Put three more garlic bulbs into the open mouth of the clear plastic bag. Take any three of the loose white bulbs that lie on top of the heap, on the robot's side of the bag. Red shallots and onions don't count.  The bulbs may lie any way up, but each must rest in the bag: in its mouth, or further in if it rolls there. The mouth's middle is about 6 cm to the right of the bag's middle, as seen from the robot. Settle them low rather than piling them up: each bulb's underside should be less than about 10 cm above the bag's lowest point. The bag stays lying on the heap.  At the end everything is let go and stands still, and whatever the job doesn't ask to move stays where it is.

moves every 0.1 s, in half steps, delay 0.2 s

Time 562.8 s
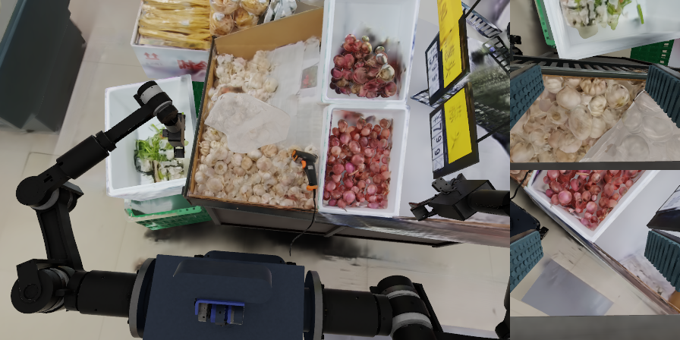C571 R615712302503596529582481554085 L439786373492598521497479598086

L577568461496490492500
L557546469497494493500
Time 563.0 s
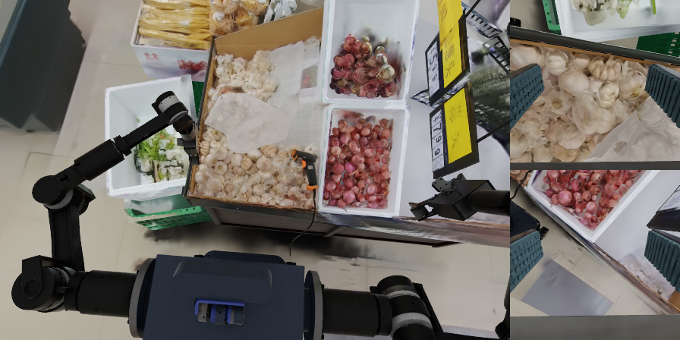C571 R615712302503596529582481554085 L451797368495598519490481598086

L533526479
L514512490
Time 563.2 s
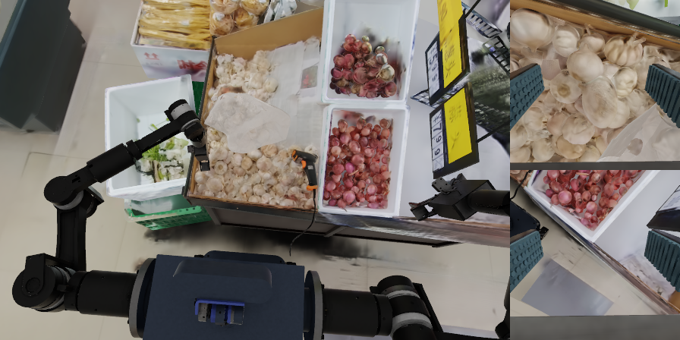C571 R615712302503596529582481554085 L455801366497598518488481598086

L506504494
L503502495
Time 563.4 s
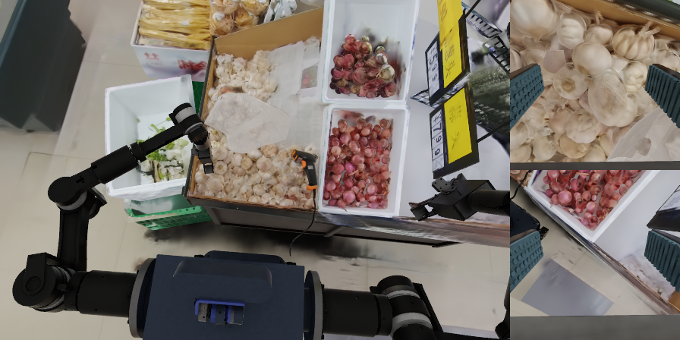C571 R615712302503596529582481554085 L456802366497598518488481598086

L502502497
L502502497
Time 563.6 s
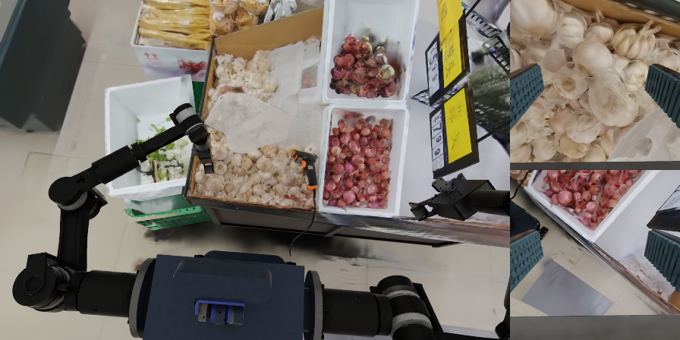C571 R615712302503596529582481554085 L457802365497598518488481598086

L503502495
L502502497
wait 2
L502512501498498499495
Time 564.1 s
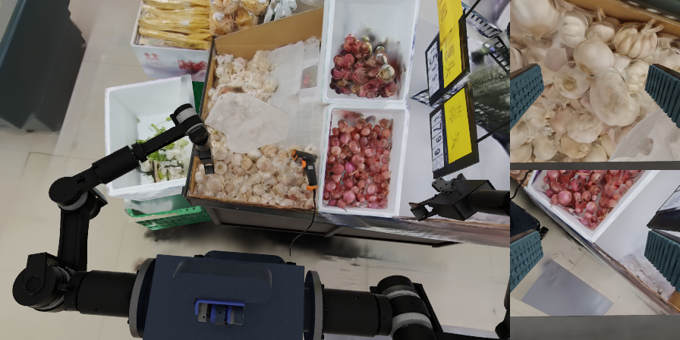C571 R615712302503596529582481554085 L457802365497598518488482598086

L501524503498498499495
L501516503500500500495
L501516503500500500492
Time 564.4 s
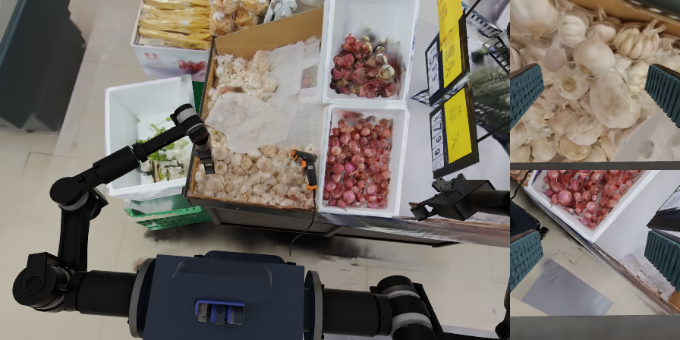C571 R615712302503596529582481554085 L457805366497598517487482598082

L501524503500500500492
L501516503500500500492
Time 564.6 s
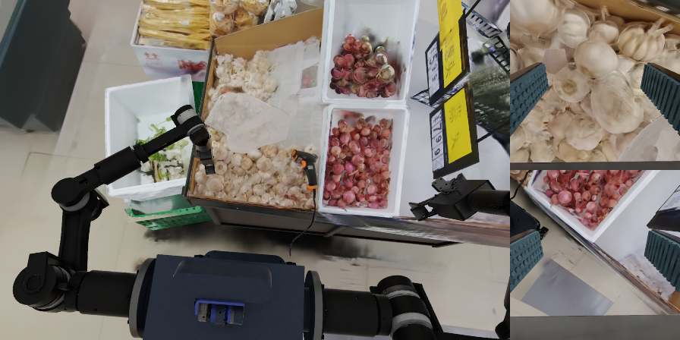C571 R615712302503596529582481554085 L457806366497598517487482598079

L501510503
L499512502
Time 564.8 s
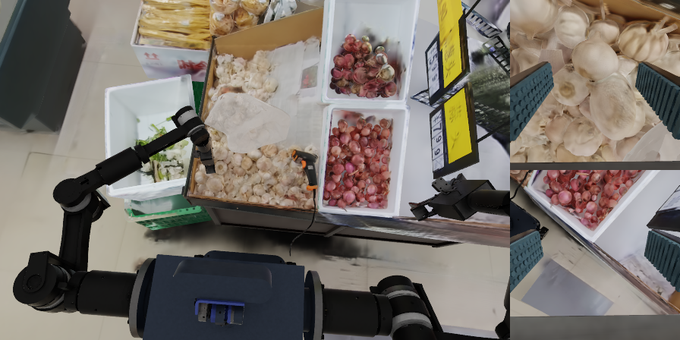C571 R615712302503596529582481554085 L457809366497598517487482598071

L500514500
L501514503
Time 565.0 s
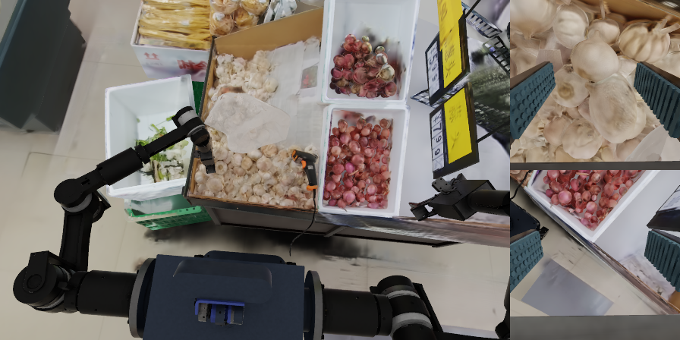C571 R615712302503596529582481554085 L457809366497598517487482598071

L501514503
L499514502
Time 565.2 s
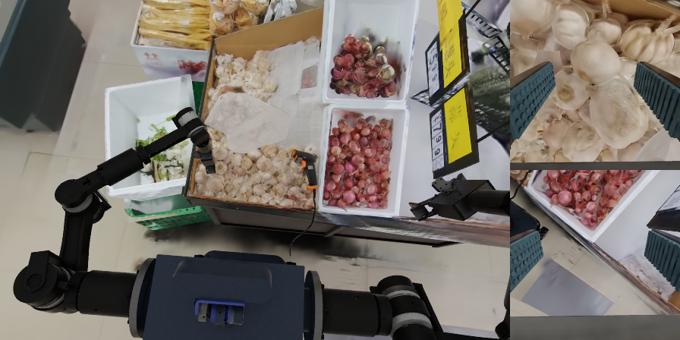C571 R615712302503596529582481554085 L457811367497598517487482598071

L499514502
L501514503
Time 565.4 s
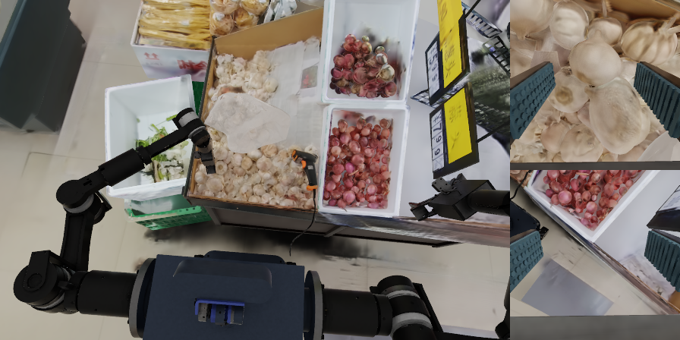C571 R615712302503596529582481554085 L457812367497598517487482598071

L501512503
L500510500
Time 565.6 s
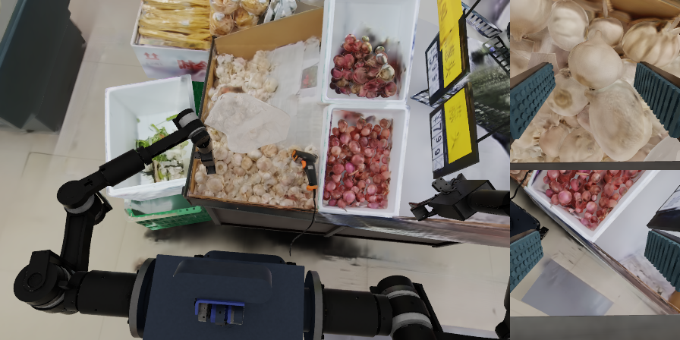C571 R615712302503596529582481554085 L457814367497598517487482598071

L500510500
L499510502
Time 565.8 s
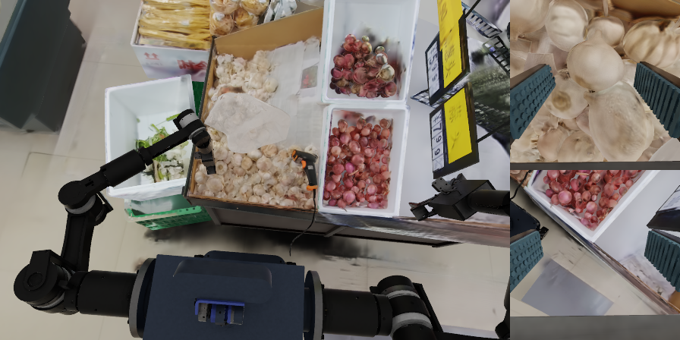C571 R615712302503596529582481554085 L457815367497598517487482598071

L499508502
L502508501
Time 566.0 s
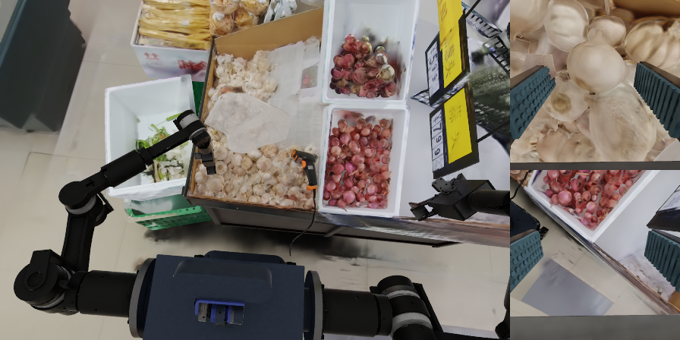C571 R615712302503596529582481554085 L457816368497598517487482598071

L502506501500500500495
L500502500500500500495
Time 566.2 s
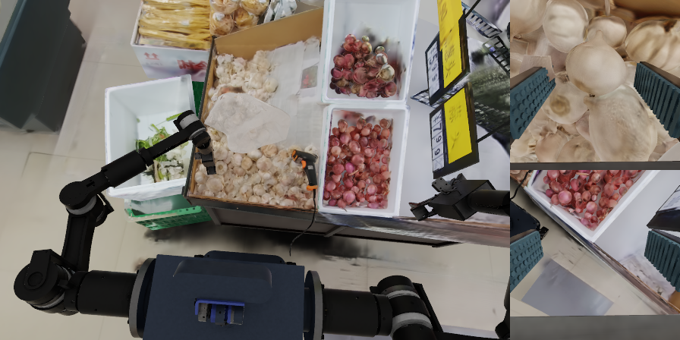C571 R615712302503596529582481554085 L457817368497598517487482598071

L500500500500500500492
L500500500500500500492
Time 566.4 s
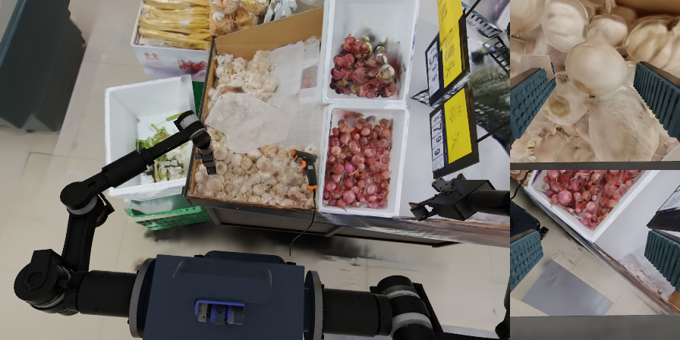C571 R615712302503596529582481554085 L457817368497598517487482597066

L500500500500500500492
L500500500500500500492
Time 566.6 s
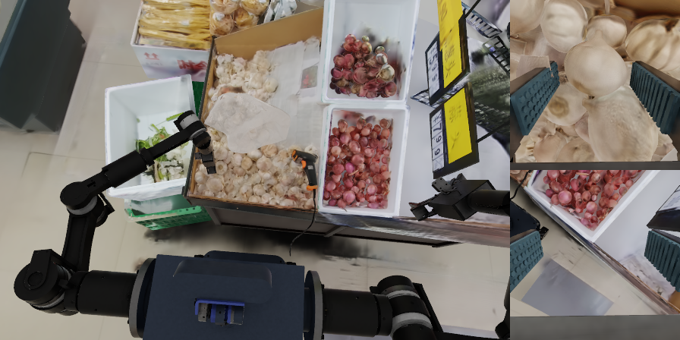C571 R615712302503596529582481554085 L456817368497598518487482597061

L500500500500502500492
L500500500500502500495
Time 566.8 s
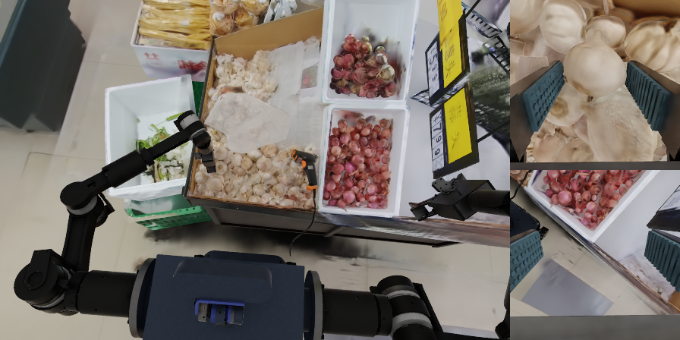C571 R615712302503596529582481554085 L456817368497598518486482597056

L500500500500500500495
L497484498500500500506
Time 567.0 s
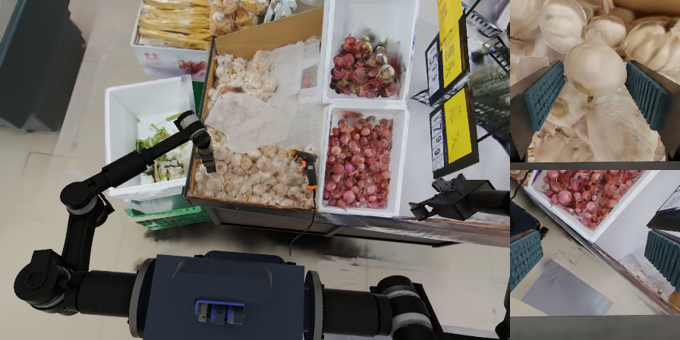C571 R615712302503596529582481554085 L456817368497598518487482598056

L491466496
L485442490
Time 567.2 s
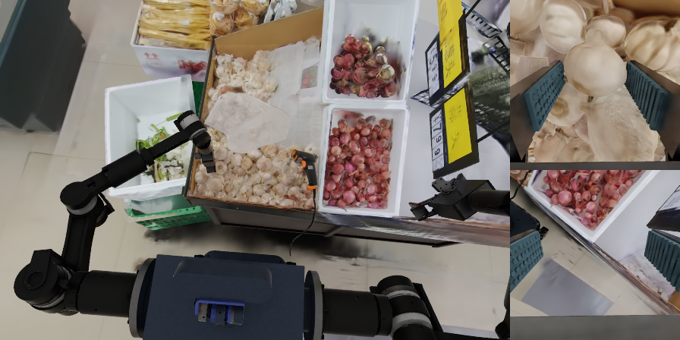C571 R615712302503596529582481554085 L457817367497598518487482598056

L481422492
L488430497502488489500
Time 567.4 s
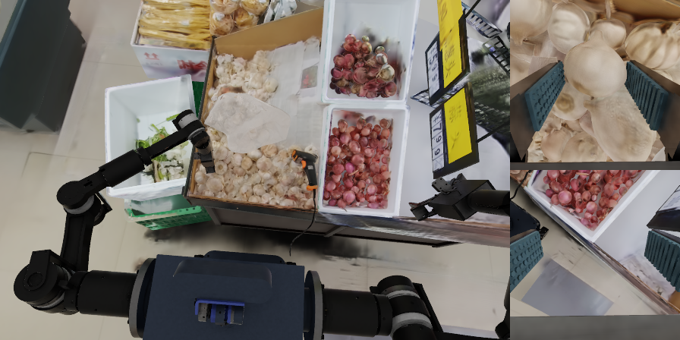C571 R615712302503596529582481554085 L455808366497598517488483598056

L496444499506476477500
L506444506508476474500
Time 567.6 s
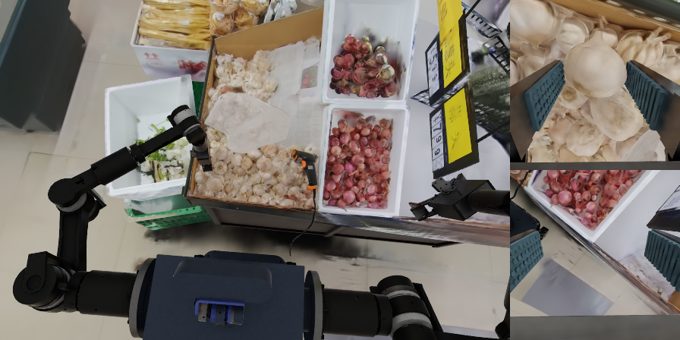C571 R615712302503596529582481554085 L454801365502598518480482596056

L515442510507476476500
L528438516507476476500
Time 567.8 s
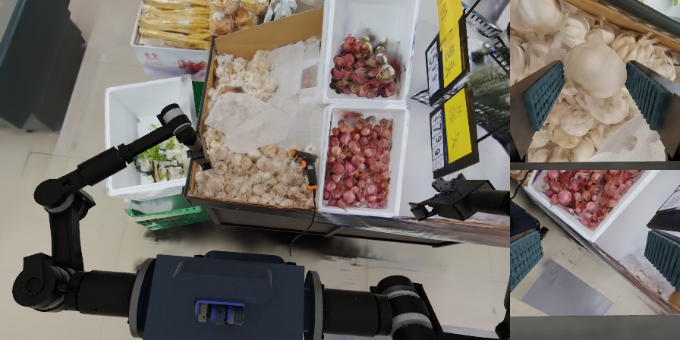C571 R615712302503596529582481554085 L455795366510597522469482594056

L536436522507476476500
L549434528507476476500
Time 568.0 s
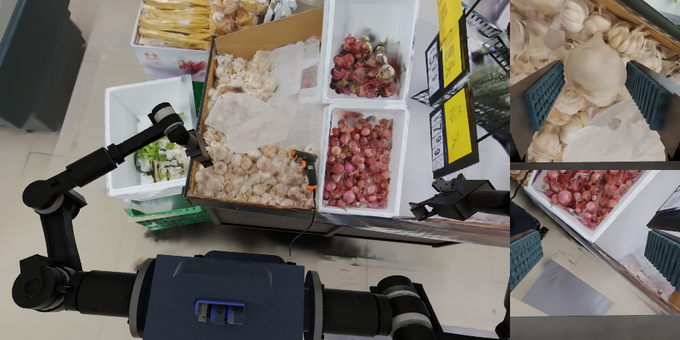C571 R615712302503596529582481554085 L459788368516595525459483590056

L559430530508476474500
L535460516505486486500
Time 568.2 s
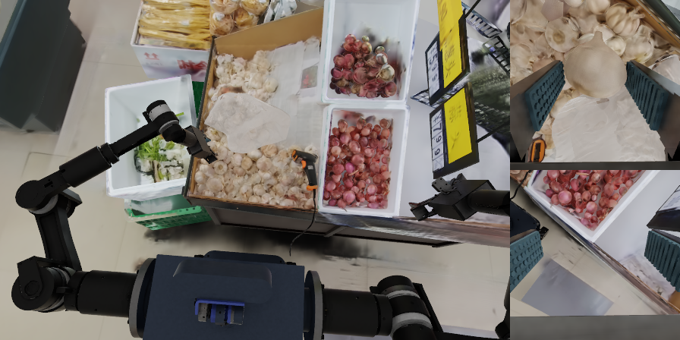C571 R615712302503596529582481554085 L463783370521593529451485586056

L507492504
hold
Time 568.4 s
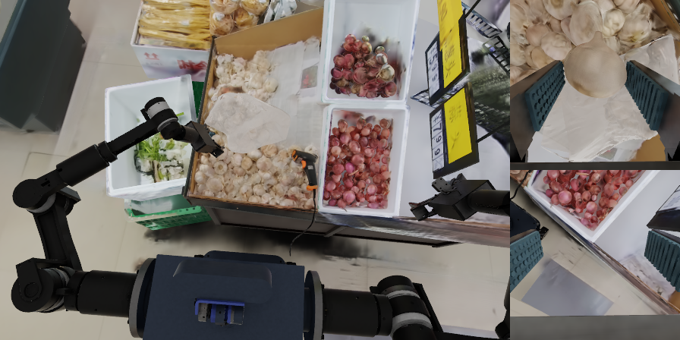C571 R615712302503596529582481554085 L468777373526591532445486582056

hold
hold
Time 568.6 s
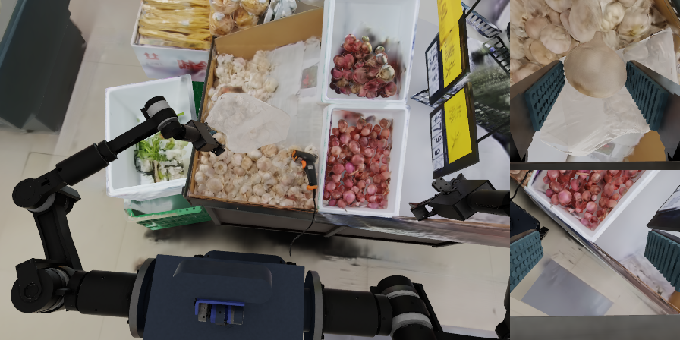C571 R615712302503596529582481554085 L468777373526591532445486582056

L508500506501500498500
L535502524503496495500
L566504542504490491500
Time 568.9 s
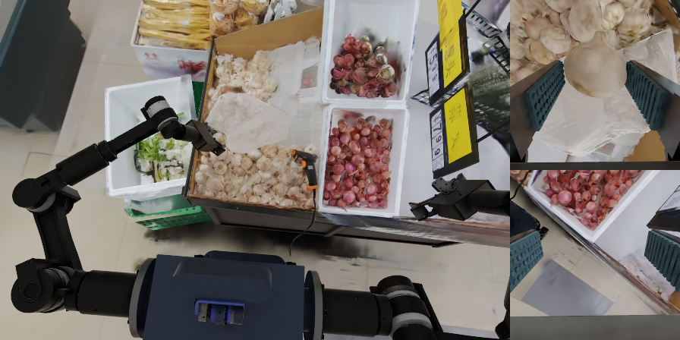C571 R615712302503596529582481554085 L469777374526591533444486582056

L592506550503488488500
L606506550505488486500
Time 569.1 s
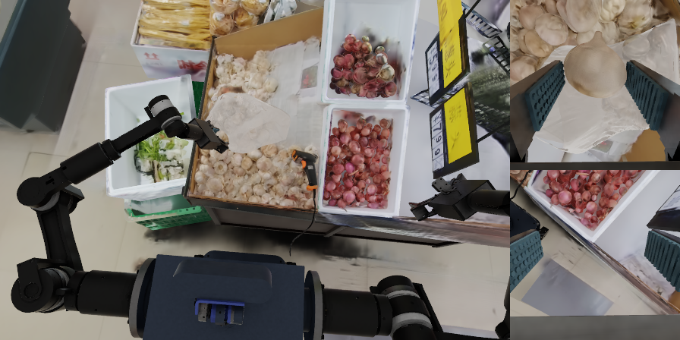C571 R615712302503596529582481554085 L477778380528589536440487579056

L611506543505488486500
L603506533505488486500
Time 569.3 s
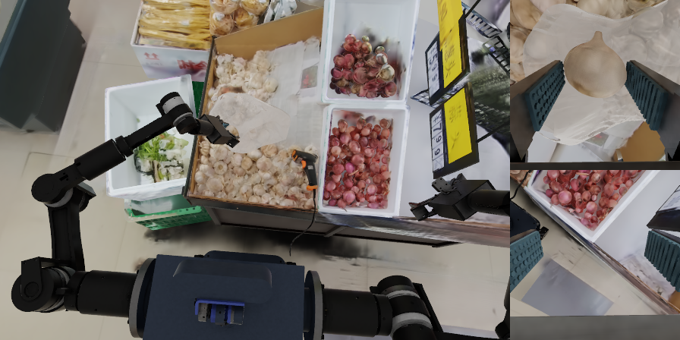C571 R615712302503596529582481554085 L489778385531587539435490576056

L582506522503490488500
L549504509502496494500
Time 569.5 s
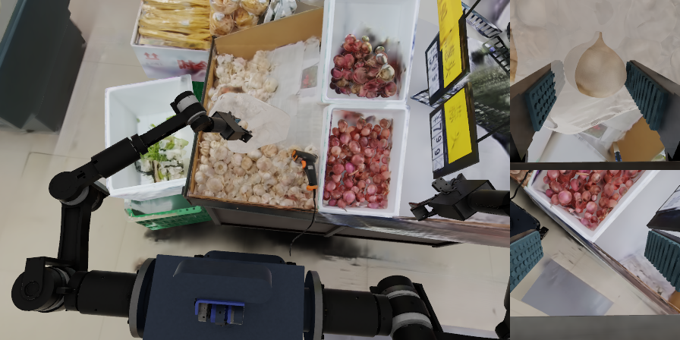C571 R615712302503596529582481554085 L499779389534584542431492572056

L521500502
L504500501
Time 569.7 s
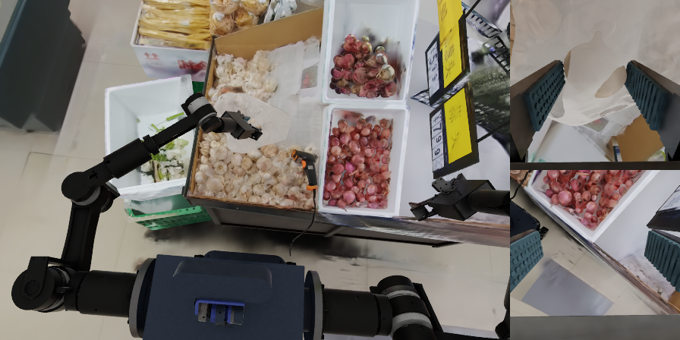C571 R615712302503596529582481554085 L503779390535584542431493572056

hold
hold
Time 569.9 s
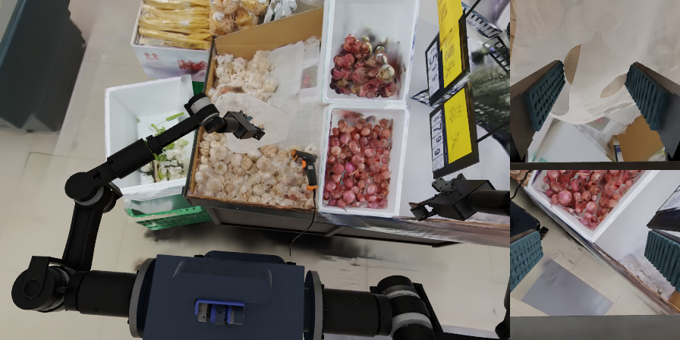C571 R615712302503596529582481554085 L503779390535584542430493571056

hold
L501512503
L502524504
L504526505
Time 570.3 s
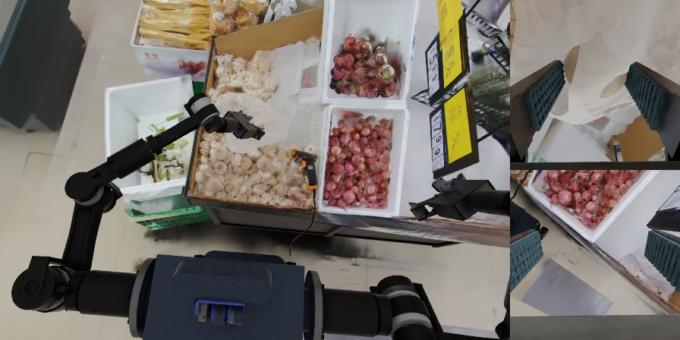C571 R615712302503596529582481554085 L503781390535584542430493571056

L503516502
L503516502
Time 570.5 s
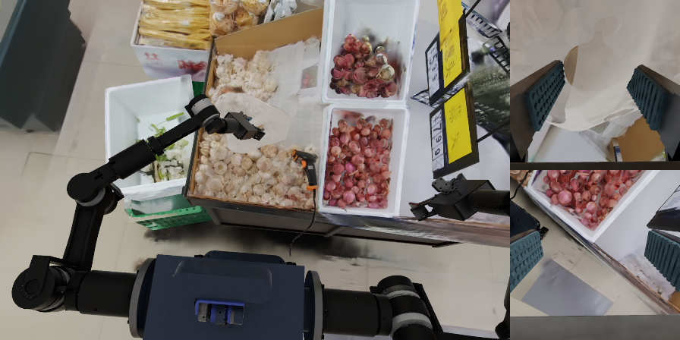C571 R615712302503596529582481554085 L503783391535584542430493571056

L502524504
L502526504
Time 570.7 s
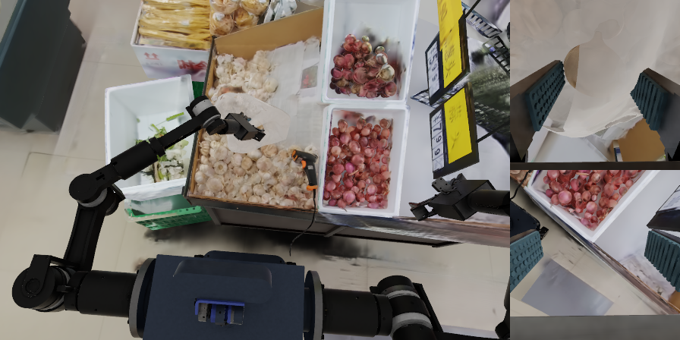C571 R615712302503596529582481554085 L504785391535584542430493571056

L503516502
L502512501
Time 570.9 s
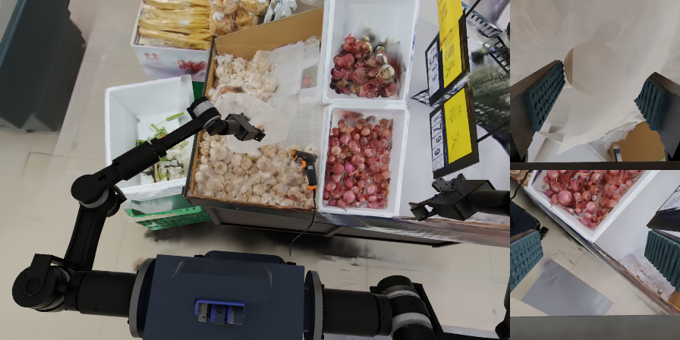C571 R615712302503596529582481554085 L504788392535584542430493571056

L502512501
L502508501500500500516
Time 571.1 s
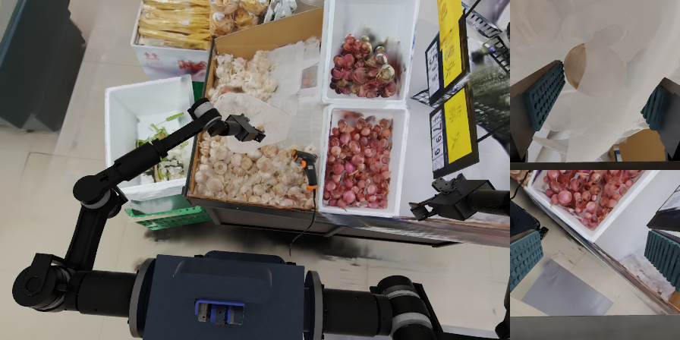C571 R615712302503596529582481554085 L504788392535584542430493571056

L502502501500500500516
L500500500500500500513
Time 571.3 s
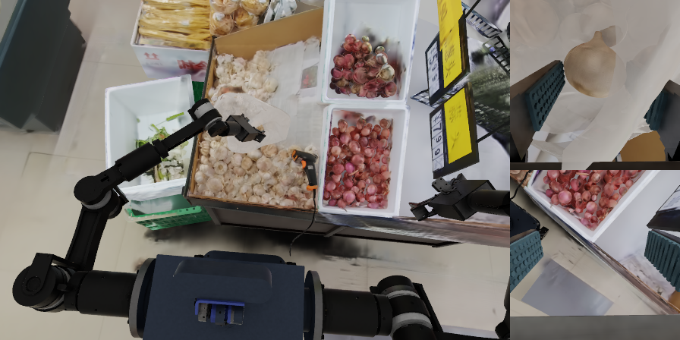C571 R615712302503596529582481554085 L504789392535584542430493571062

hold
hold
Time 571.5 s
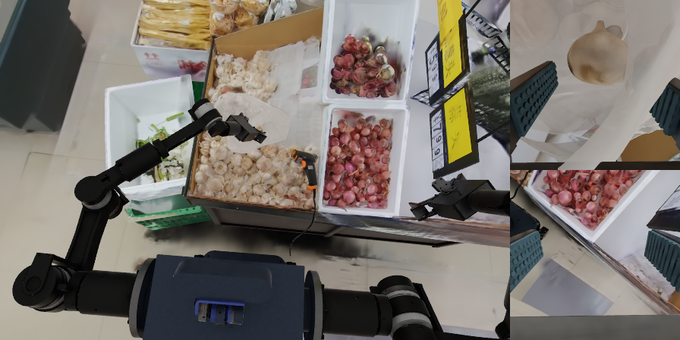C571 R615712302503596529582481554085 L504789392535584542430493571070

hold
hold
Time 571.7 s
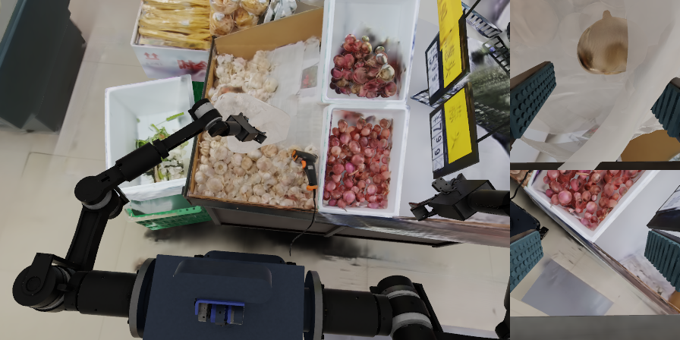C571 R615712302503596529582481554085 L504789392535584542430493571070

L493478493
L487454484
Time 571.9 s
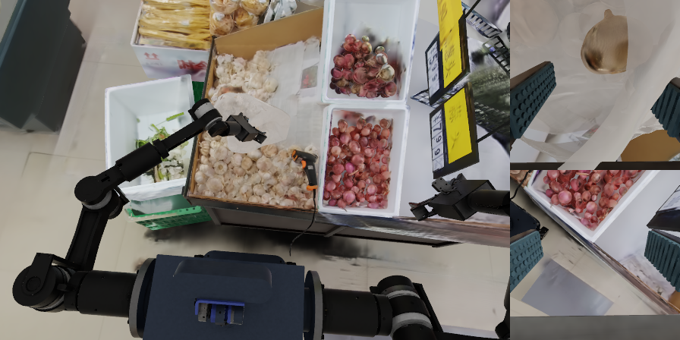C571 R615712302503596529582481554085 L504789391535584542430493571070

L480436479
L475424476
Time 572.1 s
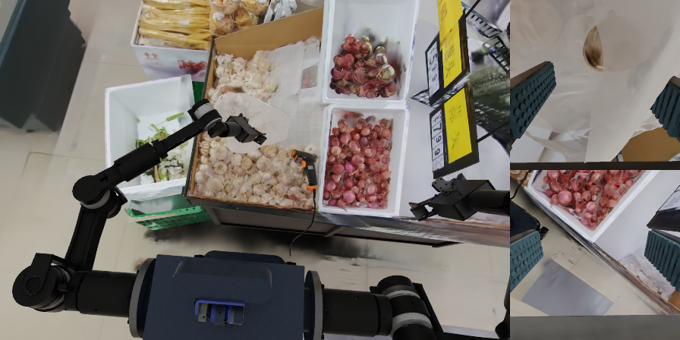C571 R615712302503596529582481554085 L503784389535584542431493572070

L477424477
L479430478
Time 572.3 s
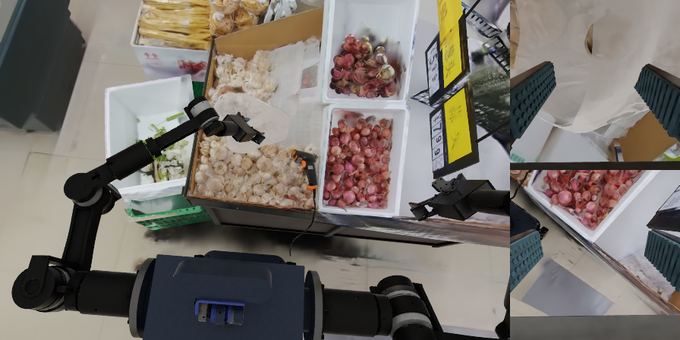C571 R615712302503596529582481554085 L500775386535584542431493572070

L486462488
L496490499
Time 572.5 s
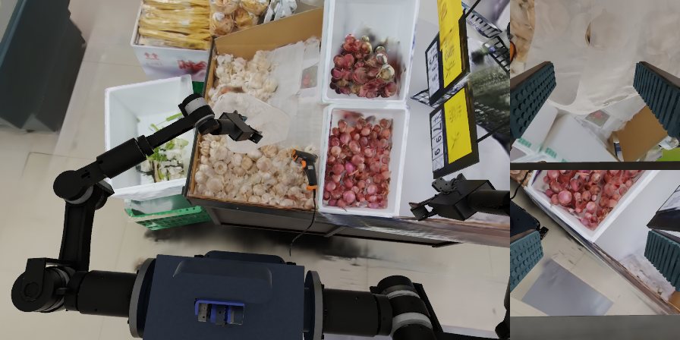C571 R615712302503596529582481554085 L499770384535584542431493572070

hold
hold
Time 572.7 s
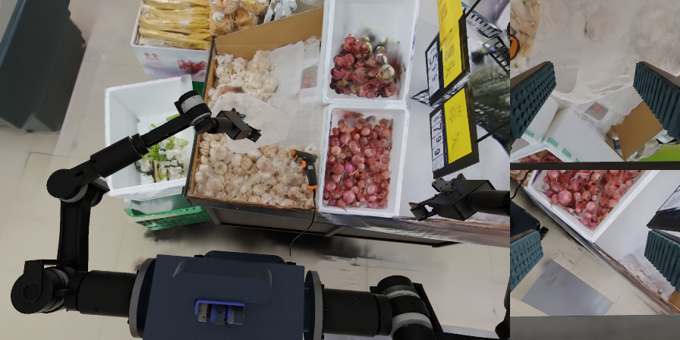C571 R615712302503596529582481554085 L498768384535583543431492572070

L495506497499502502500
L482522490499506509500
L464540483497512519500
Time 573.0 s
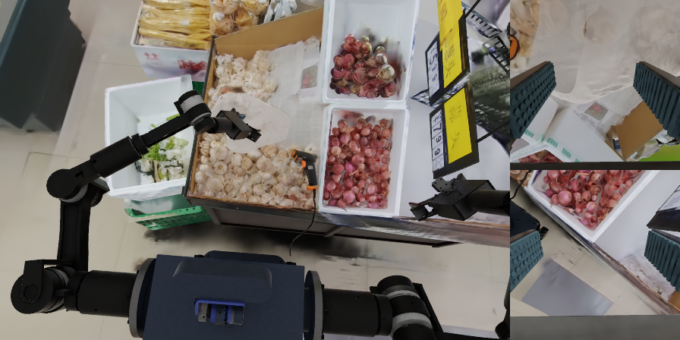C571 R615712302503596529582481554085 L497769384534584542432492572070

L447556471495520528500
L434566462493526532500
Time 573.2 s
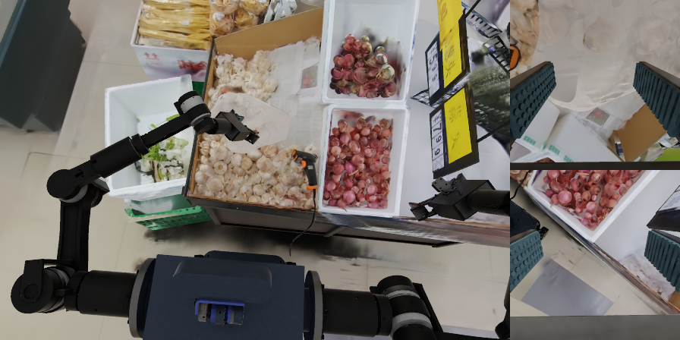C571 R615712302503596529582481554085 L494772382531587540435488575070

L423572453488530535500
L416574446486534539500
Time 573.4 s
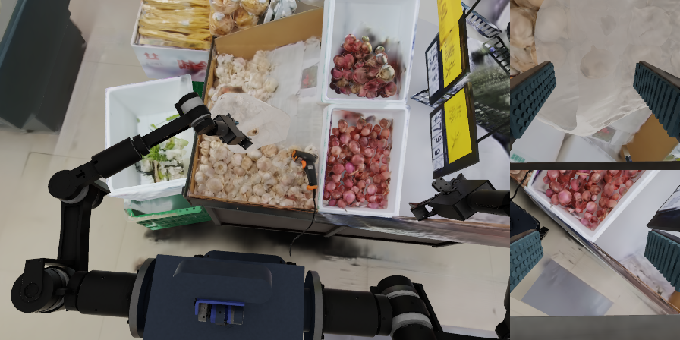C571 R615712302503596529582481554085 L487780378523591535445483582070

L411570439484536538500
L408564436481536535500
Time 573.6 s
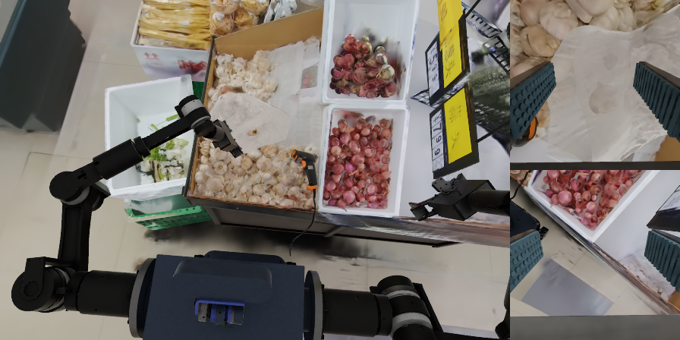C571 R615712302503596529582481554085 L475790371511596526464480591070

L413556436478536533500
L419546438477536530500
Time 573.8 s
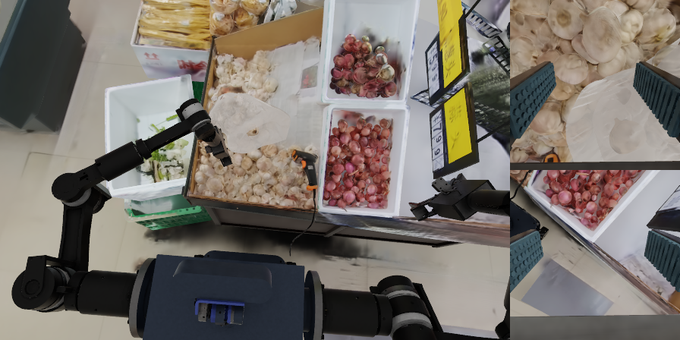C571 R615712302503596529582481554085 L465796363501599517481483597070

L428534442480532525500
L442524451482526519500
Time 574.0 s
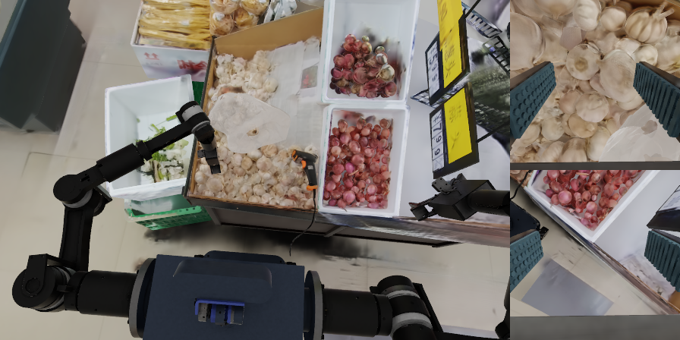C571 R615712302503596529582481554085 L456801357491599510495490599070

L458518462485520514500
L474510478492510509500
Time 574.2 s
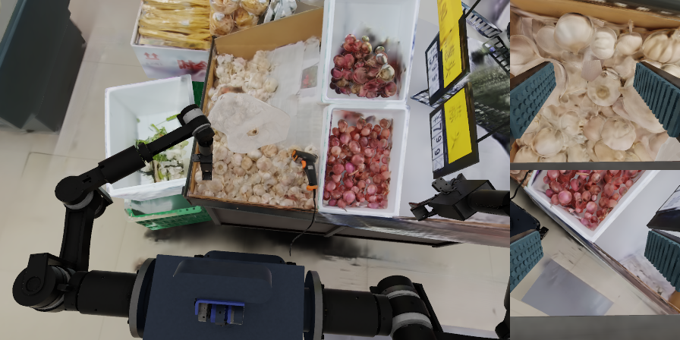C571 R615712302503596529582481554085 L452803353486599505504495600070

L491502492
hold
